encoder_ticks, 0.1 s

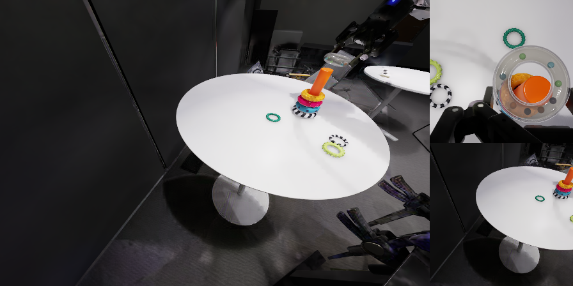R joints -10 27 -13 -99 41 116 57, 643 -120 225, 14 49 -86, 98 -19 5, 83. Camera 348 501 364, 62 -30 -73, -43 -90 1
1939,2352,1902,917,2513,3366,2702,83

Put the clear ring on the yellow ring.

1937,2396,1897,987,2490,3319,2735,62
